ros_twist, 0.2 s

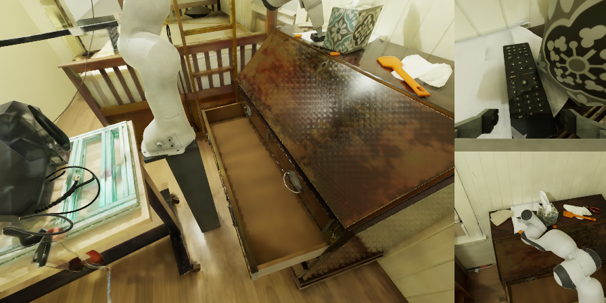R 692 139 290, 36 -24 -90, -51 -86 3, 78. Camera 69 -627 528, 14 68 -72, 95 -29 -9

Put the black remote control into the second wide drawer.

twist: {linear: {x: 0.026, y: 0.044, z: -0.007}, angular: {x: 0.00, y: 0.00, z: 0.00}}
gripper: {position: 0.078}
